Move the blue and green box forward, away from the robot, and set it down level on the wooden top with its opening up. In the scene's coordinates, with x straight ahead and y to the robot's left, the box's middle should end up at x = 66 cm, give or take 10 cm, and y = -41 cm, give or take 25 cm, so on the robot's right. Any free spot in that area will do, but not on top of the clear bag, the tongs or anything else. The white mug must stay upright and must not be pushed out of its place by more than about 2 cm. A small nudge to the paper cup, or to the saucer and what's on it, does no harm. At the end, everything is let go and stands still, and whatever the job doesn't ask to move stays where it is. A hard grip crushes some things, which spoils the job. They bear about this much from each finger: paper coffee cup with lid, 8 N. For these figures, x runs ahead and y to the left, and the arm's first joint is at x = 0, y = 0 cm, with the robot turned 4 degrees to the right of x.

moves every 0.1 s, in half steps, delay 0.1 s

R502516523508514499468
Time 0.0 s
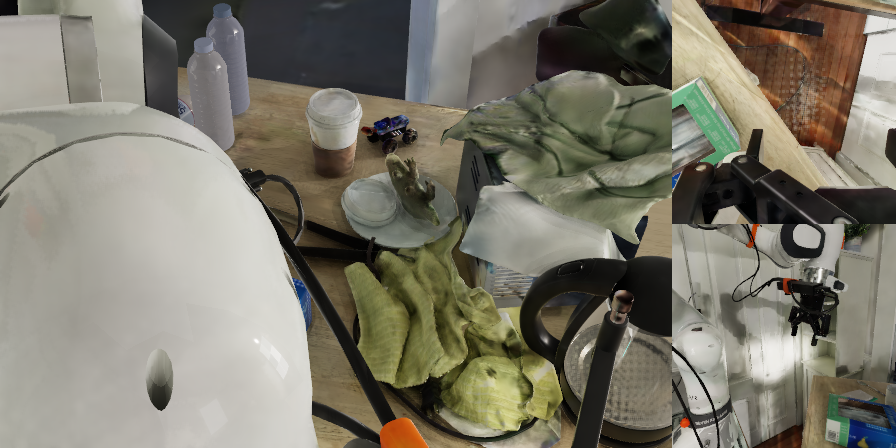C545 R447649363495597477427481434088e487566265

R506532548514528498468
R509546566521540495470
R514554575521546495481
R518558578523550494491
R519558580524550492500
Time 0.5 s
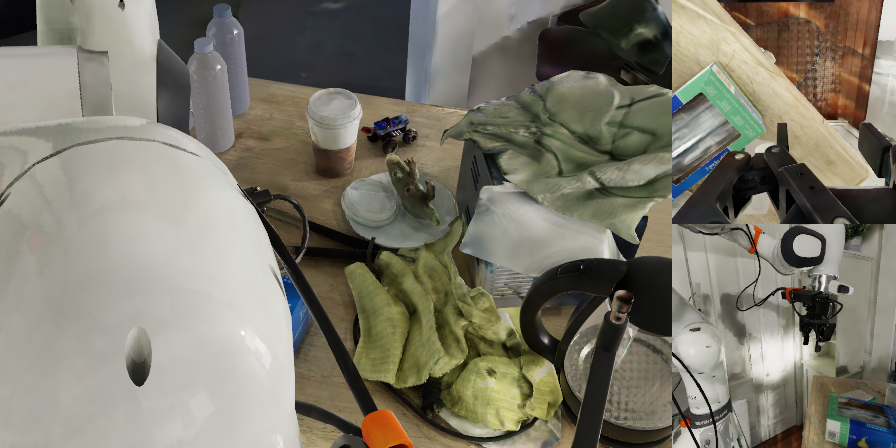C545 R447656374491599490414487450055e485565266

R519556580524550490500
R519556580524550490500
R519554580524550490500
R519556580524550492500
R519556580524550492500
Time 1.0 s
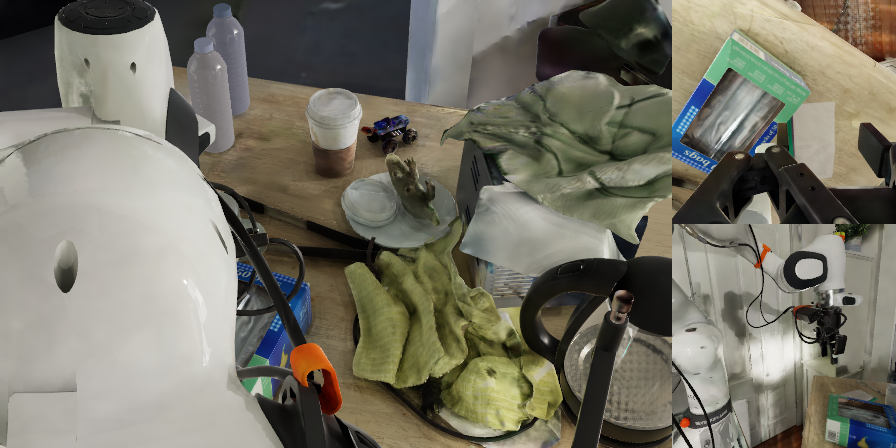C545 R449665387493600507403495475056e479562271

R519558580524550492500
R518560578524550492500
R518564578524550492500
R513548555515534492500
R513548547513532494500
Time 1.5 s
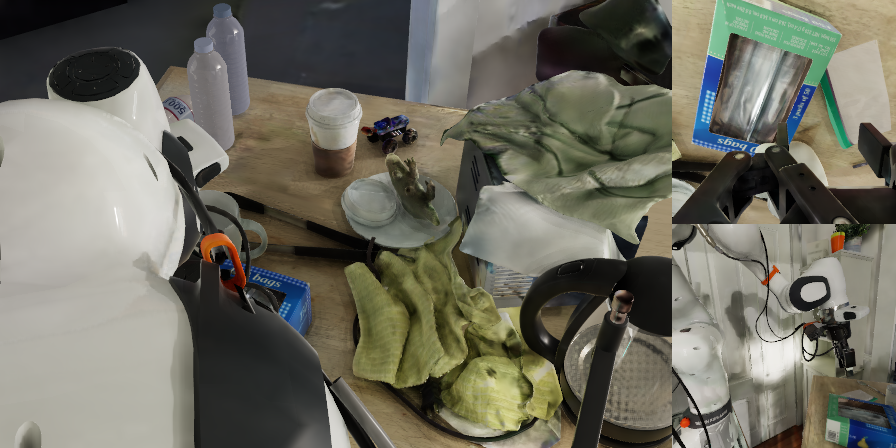C545 R451676402502597524400500507056e471560282

R511544544515530496500
R511542544515530496500
R509532532511522496500
R506532523509520497500
R505528519509518497500
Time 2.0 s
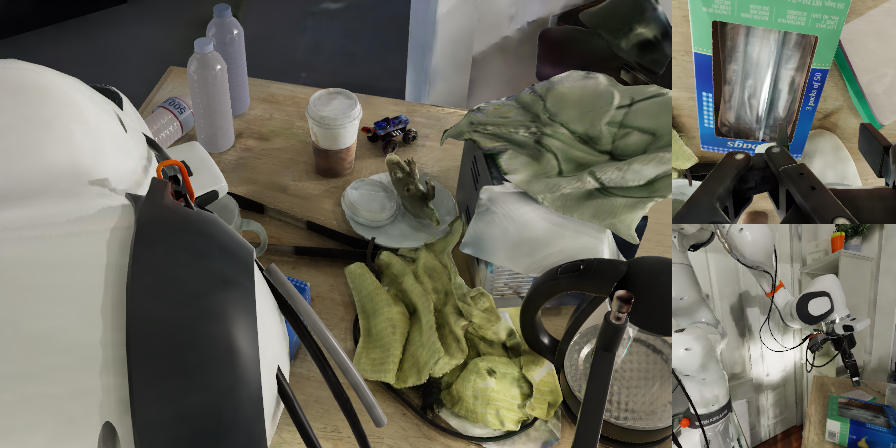C545 R452682407507595529402501521056e466559291

R505526517511516498500
R506524515509514497500
R504524513508514499500
R504522513506512499500
R504522513506512499500
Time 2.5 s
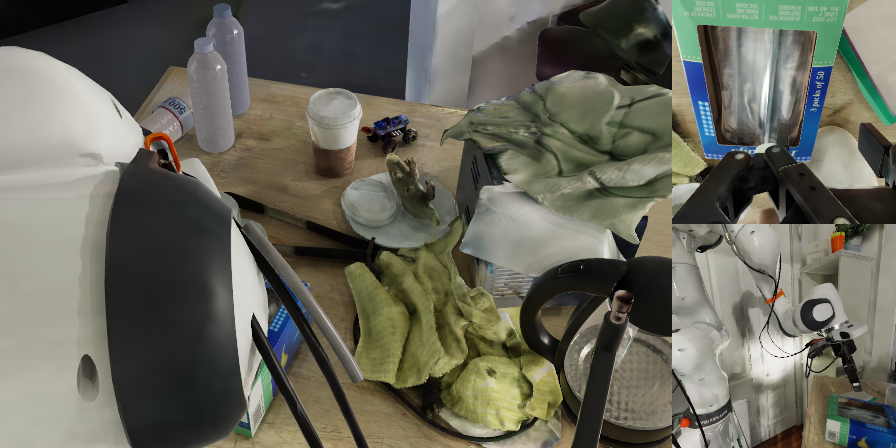C545 R453687409511594533405501531056e464559296

R504520513506512499500
R502512512506508499500
R502506512504506501500
R500502510
R500500510
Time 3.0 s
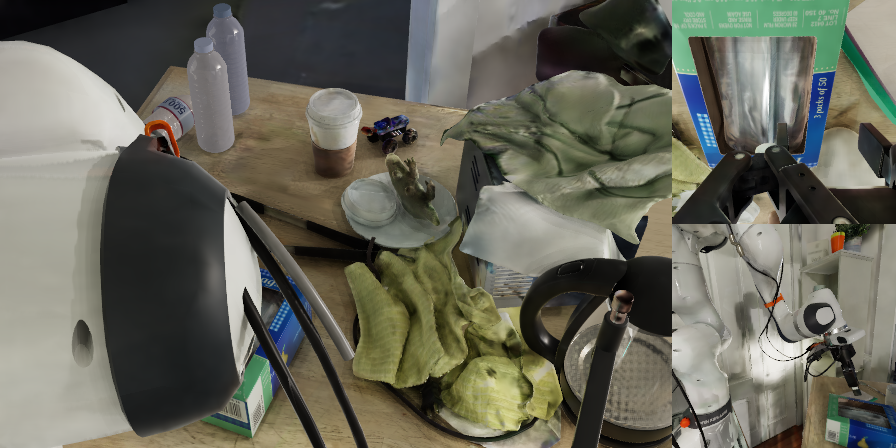C545 R453689409513593534406500535056e464559298

R500498510
R500498510
R502500511
R501500508
R501502506
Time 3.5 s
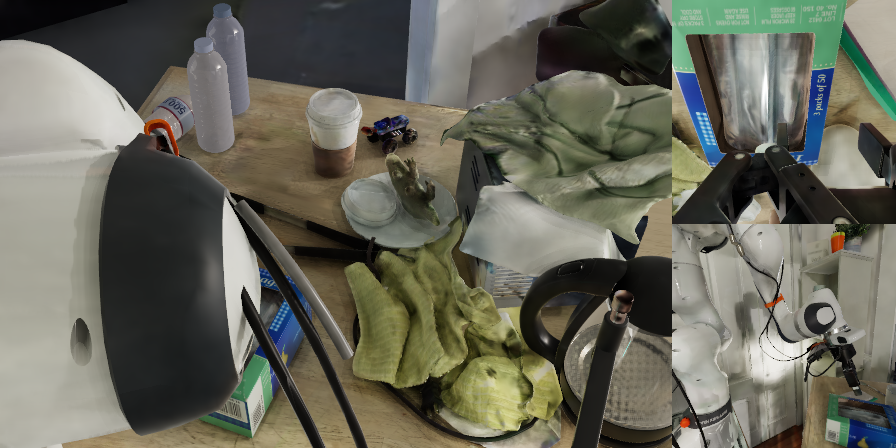C545 R453689410513593535407500536056e463559299

hold
hold
hold
hold
hold
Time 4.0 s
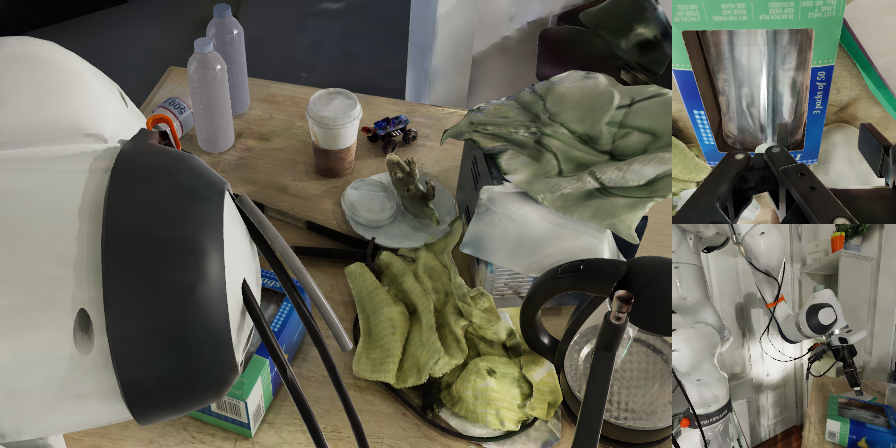C545 R453690411513593535407500536056e463560301

R499528496
R495558493
R495556493
R497564495
R496564501
R497556506
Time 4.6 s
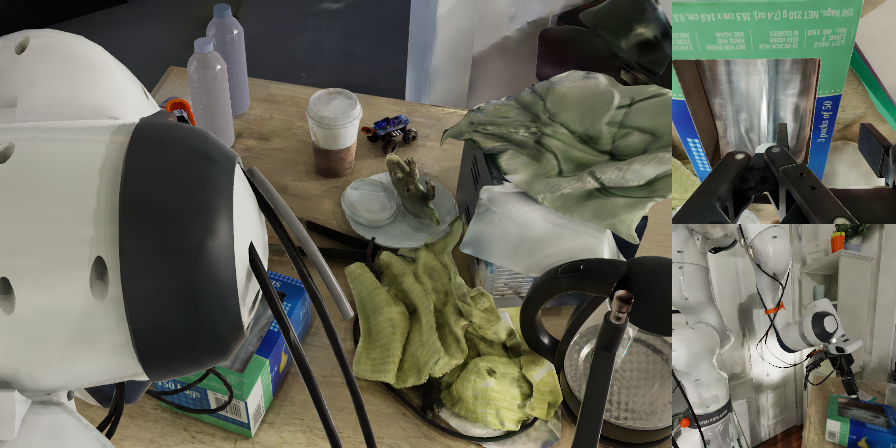C545 R453699409514593535406501535056e464561308

R497550506
R497532508500502502460
R499516508500502500460
R499504508500502500460
R501498506502500500460
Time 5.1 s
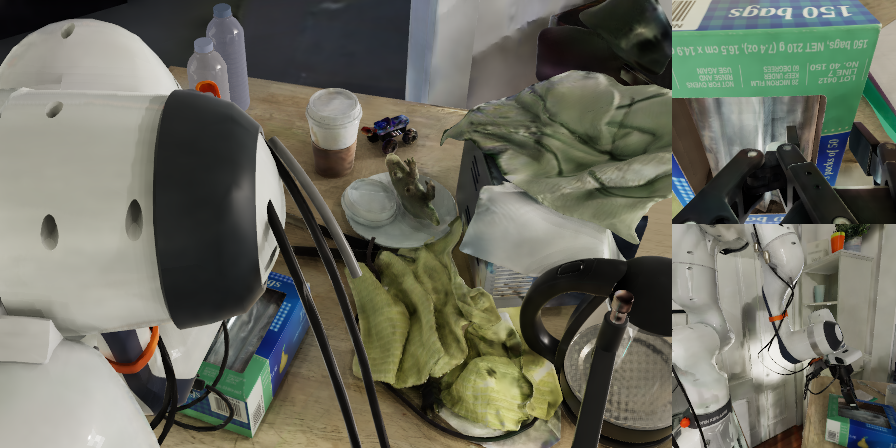C545 R452705410514593535407500536038e465563315

R502498502502500500466
R502498500500500500476
R502498500500500500481
R502498500500500500481
R502498500500500500481
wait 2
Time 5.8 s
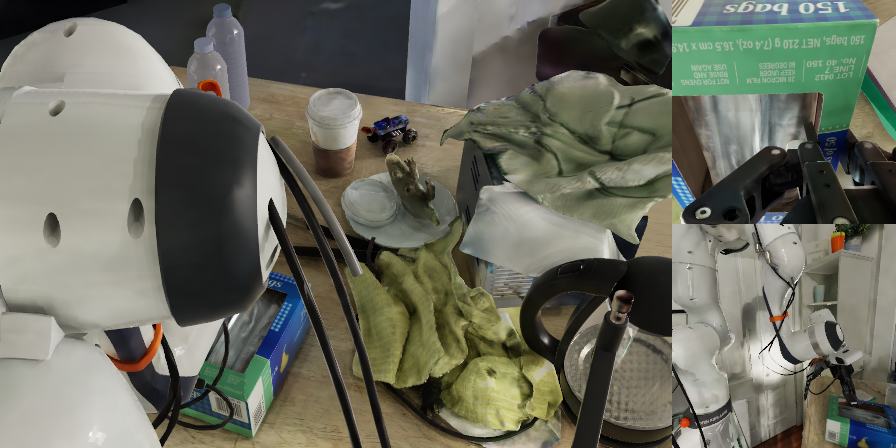C545 R453705410514593535407500536019e465563315

hold
hold
R498466500
R498432500
R498390498500504498490
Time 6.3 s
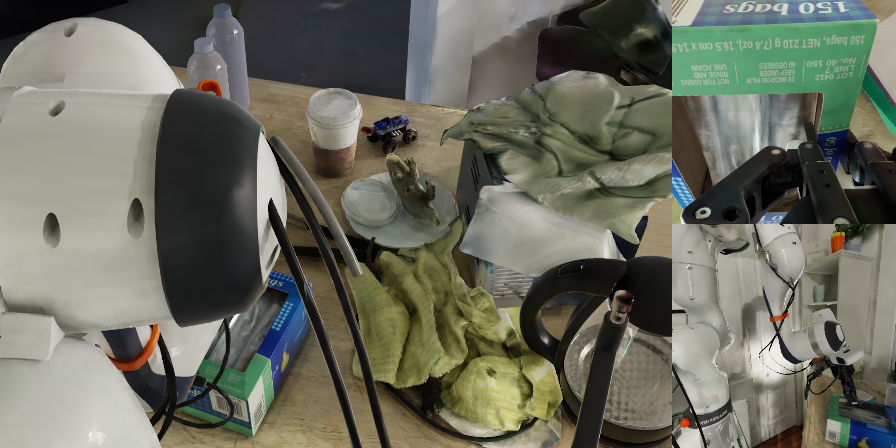C545 R453704411513593534407499537019e465563314

R502356488503508496490
R506338479501512492490
R509332471499514492490
R521350497499514494490
R533370532499516494490
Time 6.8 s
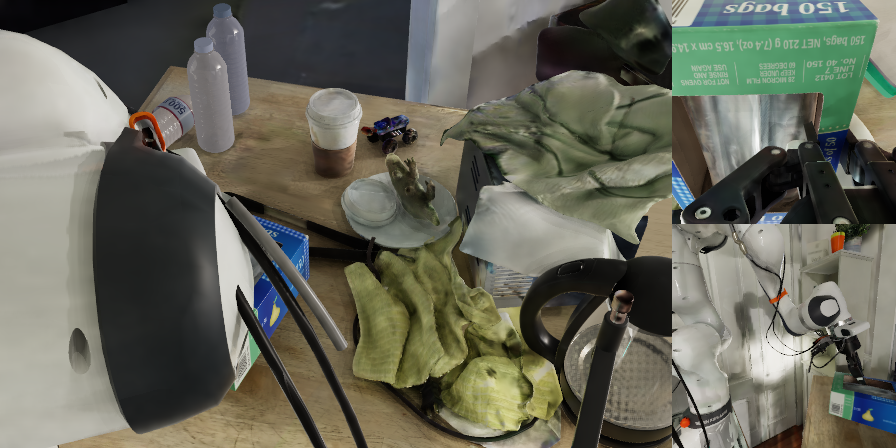C545 R451681414514593535410498543019e463559298

R541414561497514495490
R540454577494514497490
R535484581492512497490
R526500565492510497490
R523506560492506497490
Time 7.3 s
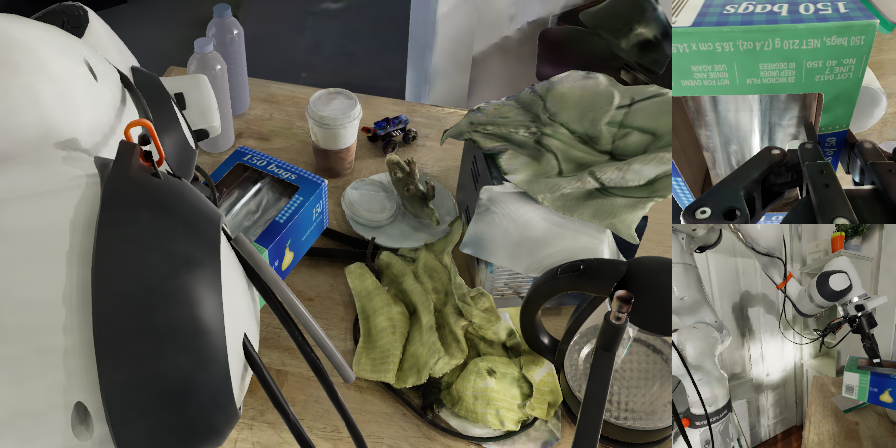C545 R457667426518592535414497551019e464559296

R522502552492506497490
R521498546494506497490
R522494540494504497490
R519494533494504497490
R518494527495502495490
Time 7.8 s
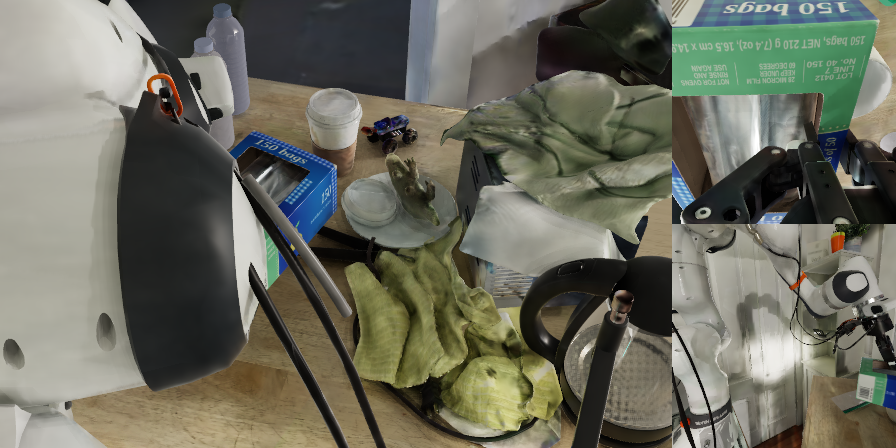C545 R459668434518592534415497553019e464560304

R515494523495502495490
R515494521494502497490
R517494519494502497490
R517494519494502497490
R514494512494502497490
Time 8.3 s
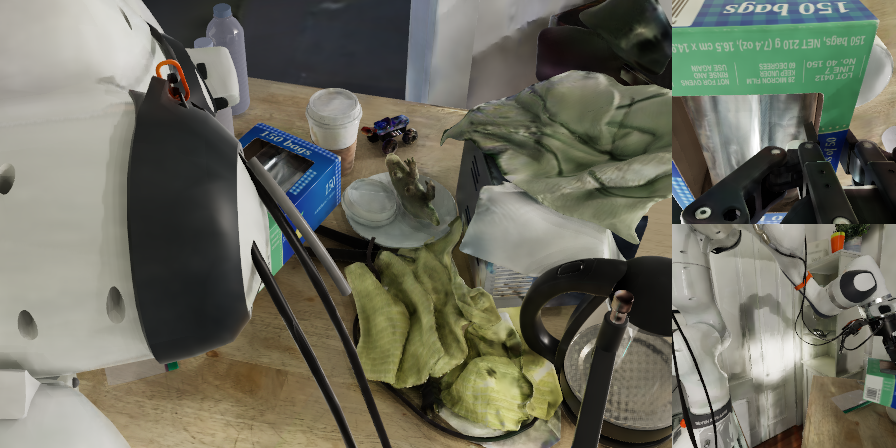C545 R460668438519592534416497554019e464561308

R511494506494500497490
R510494502494500497490
R508494499494500497490
R508494499494500497490
R508494499494500497490
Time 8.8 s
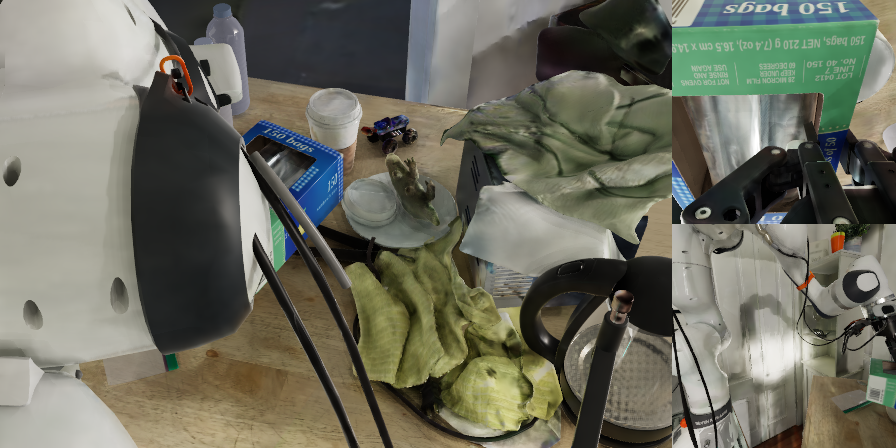C545 R461668439519592534416498554019e464561310

R506494499
R504496499
R500498500
hold
hold
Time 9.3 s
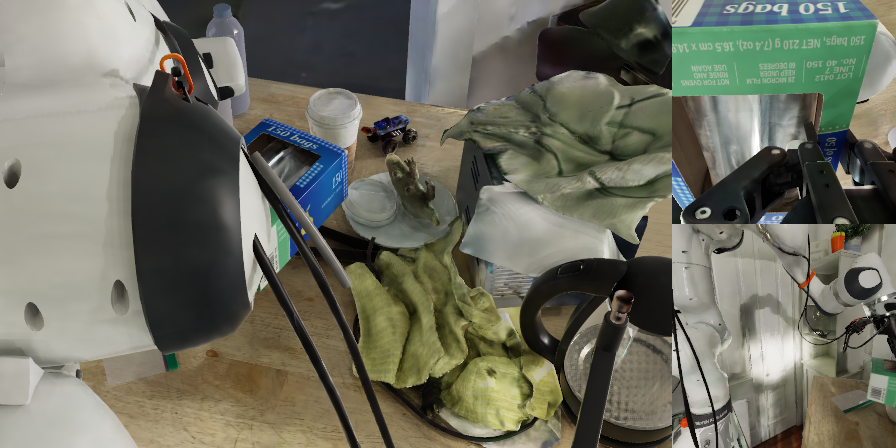C545 R462667439520593532416500554019e464561310

hold
hold
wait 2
R482500523
R464498547
R448500569
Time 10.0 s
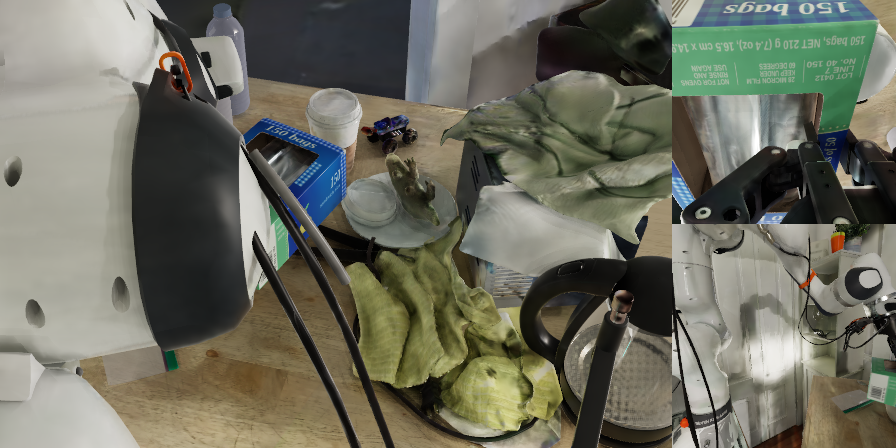C545 R461667440520593532416500554019e463562311

R455502562
R451506567
R450506573
R442504580
R452502569
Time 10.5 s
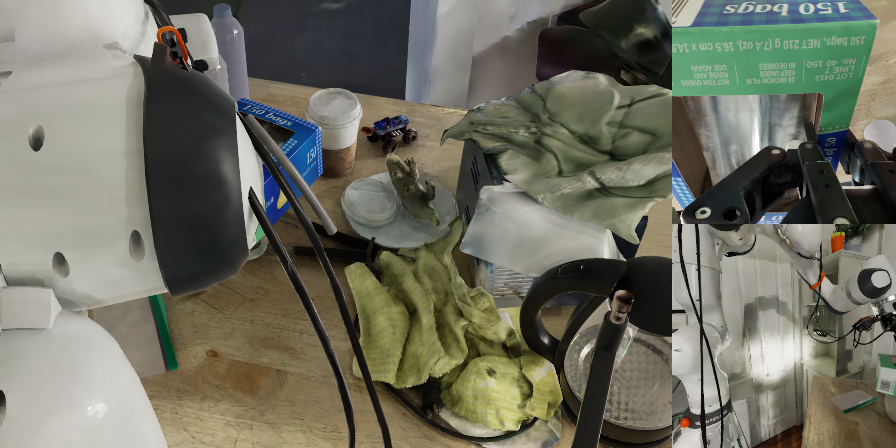C545 R453666451519593532415500552019e462565320

R450502571
R449502575
R444502584
R452502571
R449504575500504498490
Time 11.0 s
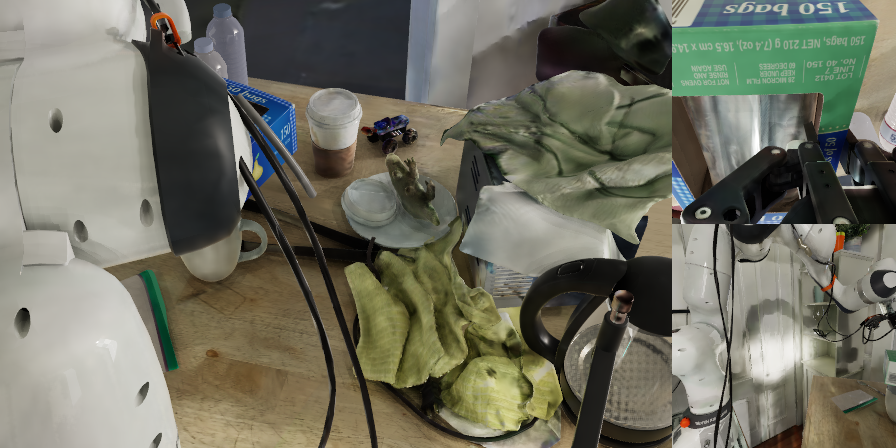C545 R444666463519593531415500552019e459570331

R447504576
R441502586
R450502573
R447506576
R446508580
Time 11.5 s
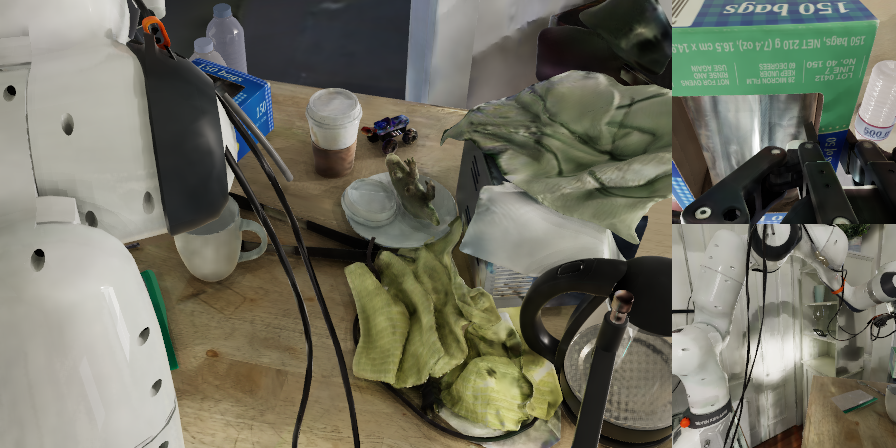C545 R434667476519593531414501552019e455579343

R439510587504504499490
R449510575
R452532569
R459552562
R462562559
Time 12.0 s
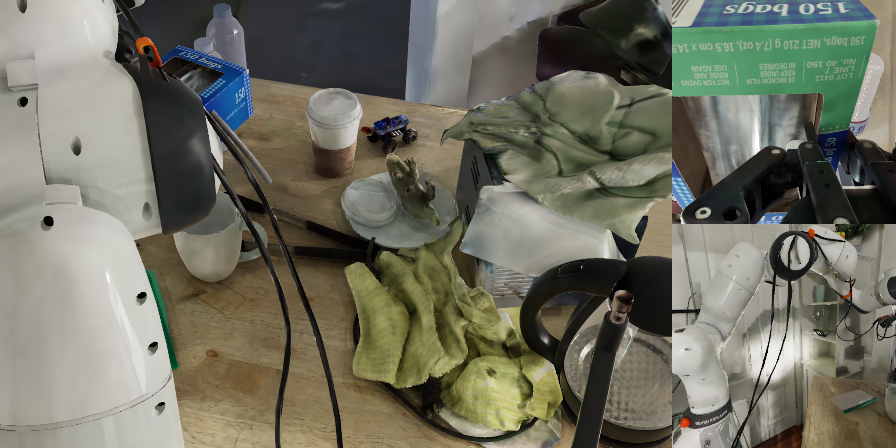C545 R427669486519593531414500551019e451589351

R469554552
R477550539
R485540528
R489534518505504497490
R491528515505502497490
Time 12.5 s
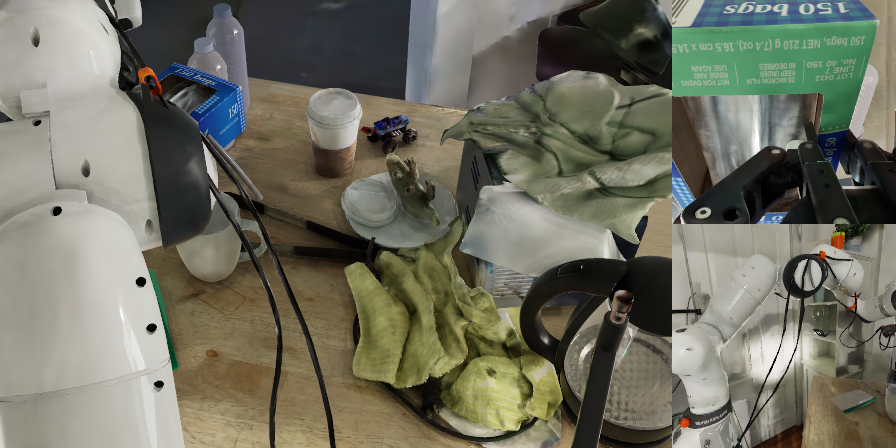C545 R423681491519594530414501552019e449599358

R491522515507502497490
R490518514507502497490
R490516514509502497490
R489516516508502499490
R489516516508502499490
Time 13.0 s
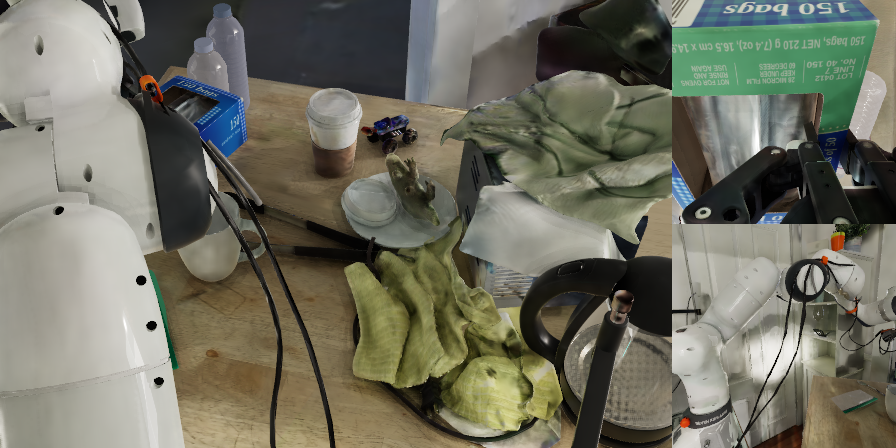C545 R423686491519594528414502551019e448601360

R489514516508502499490
R489508516510502500490
R489504516510502500490
R489500516511502498490
R490498514509502497490
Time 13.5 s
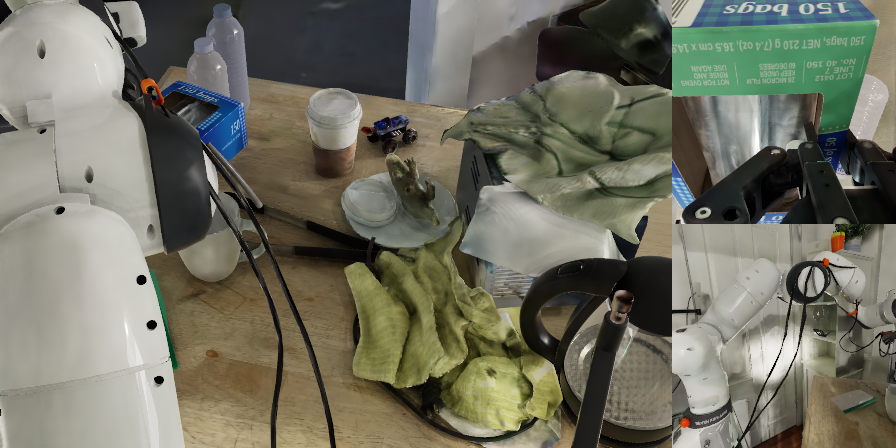C545 R423688492519594528414502551019e448602360

R490498514509502497490
R490498514509502497490
R490500513508502499490
R494500509
R499500506
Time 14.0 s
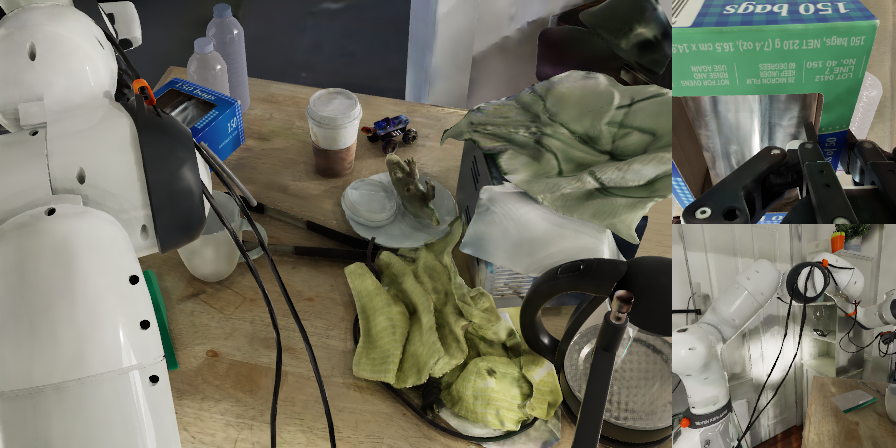C545 R422687493519593531415500552019e447603360

R504500503
R506498501
R504498501
hold
hold
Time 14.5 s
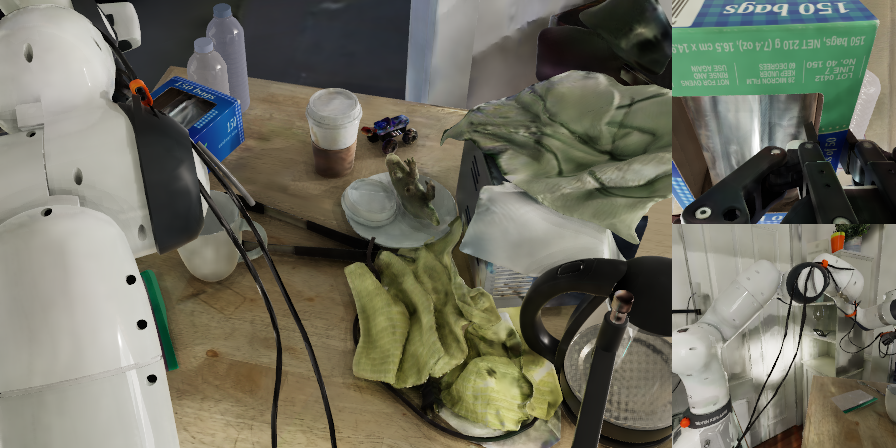C545 R422687493520593532415500552019e447603360

hold
R502520498
R500542498
R500562498
R502574498
R503572496
R503564494
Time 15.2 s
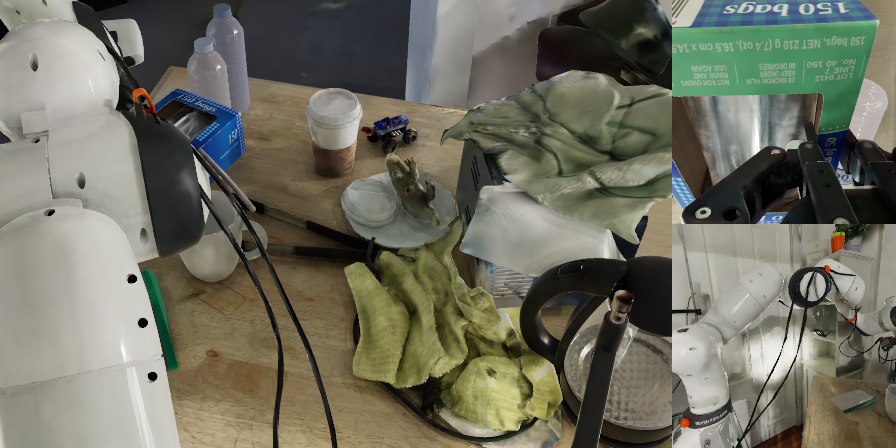C545 R422697494519593532415500552019e446606362

R501550494
R501538494
R501526494
R501520494
R501512494500500498519
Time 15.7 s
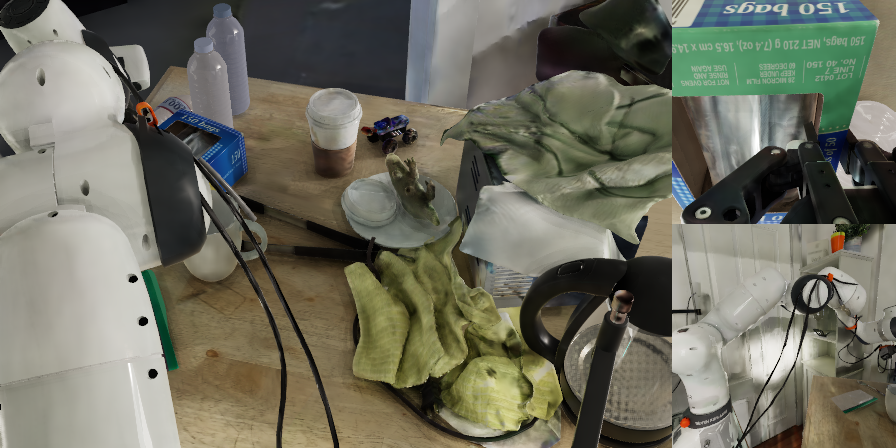C545 R422704494519593532415500552019e446610363

R501508494500500498519
R501504494500500498519
R501504492498502500512
R501506492
R501506492
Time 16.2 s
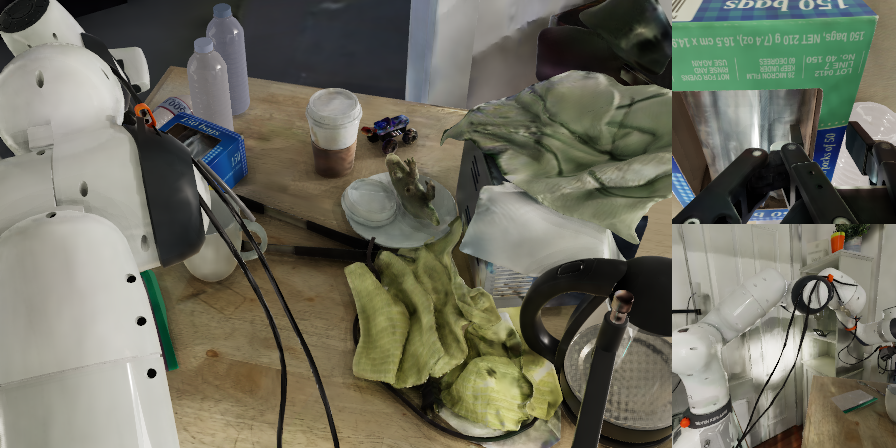C545 R422705494520592533415500552038e446610363

R501506492
R501506492
R501506492
R501506492
R501504492
R501502494
R501472494
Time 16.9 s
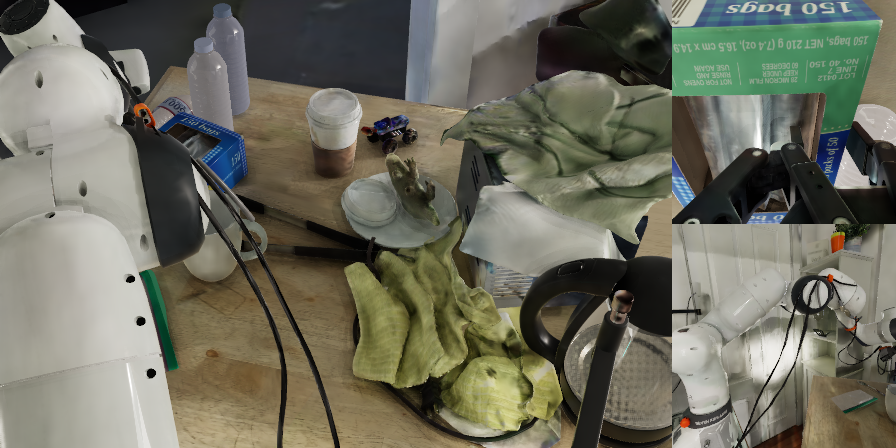C545 R422705494520593532415500552038e446610363

R499442496
R498408498
R498380498
R499364496500496500540
R499358496498496500540
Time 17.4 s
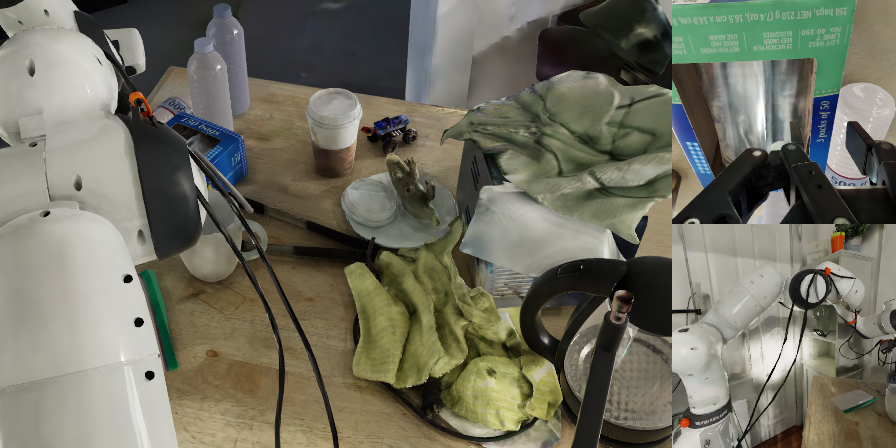C545 R422692494520592532416499554040e446606361

R501400496498494500540
R499442496498494500538
R498478498498494500528
R498498498496494499519
R500502500496494499509
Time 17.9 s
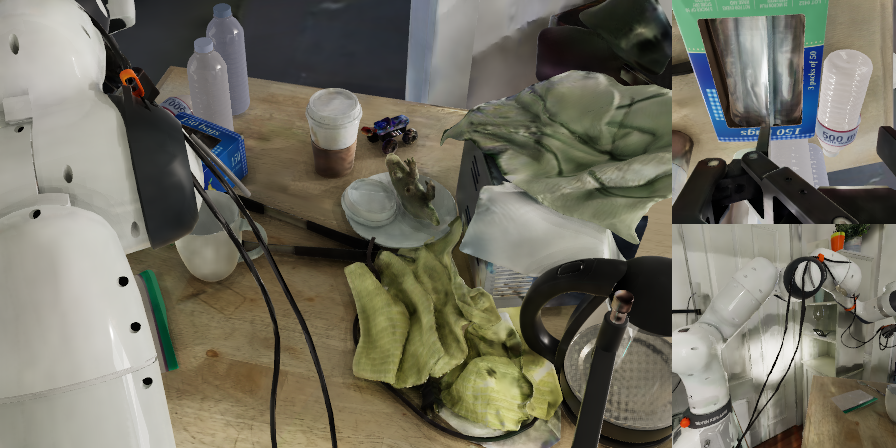C545 R422679493520592533416499555083e446600358

R500500500498494500500
hold
hold
hold
hold
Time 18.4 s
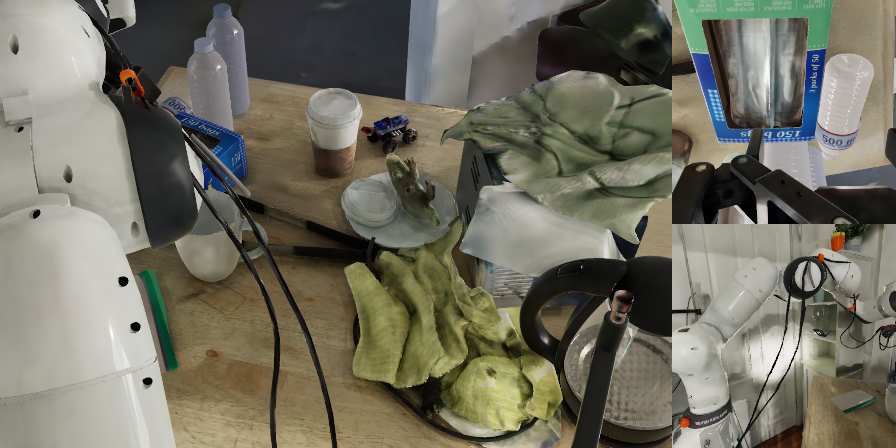C545 R422679493520593532415501552088e446600358

R499498504
R499498504
R499498504
R499498504
R497498504
R497498504
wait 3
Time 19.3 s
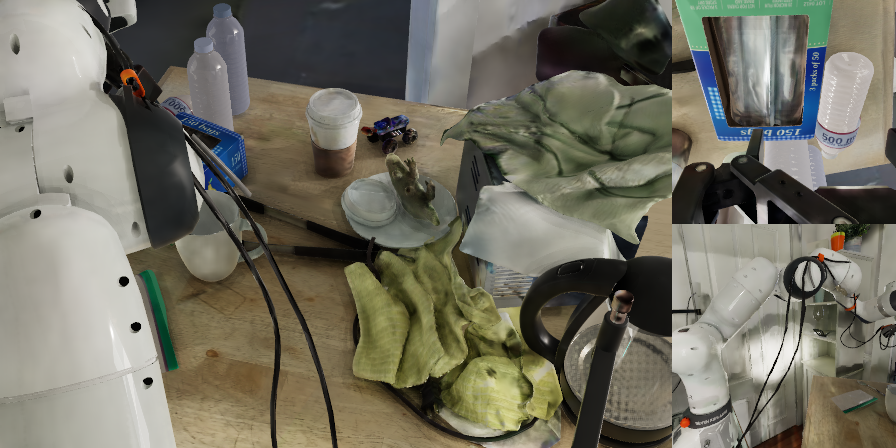C545 R422679493520593532415500552088e446600358

hold
hold
hold
hold
hold
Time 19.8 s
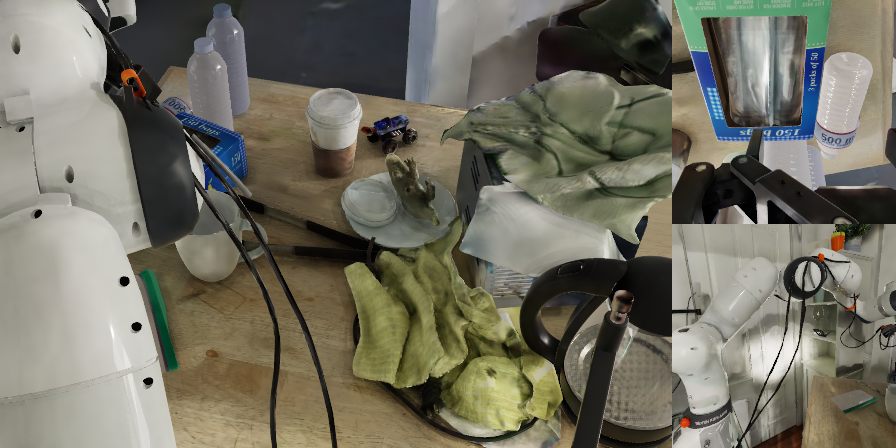C545 R422679493520593532415500552088e446600358

done
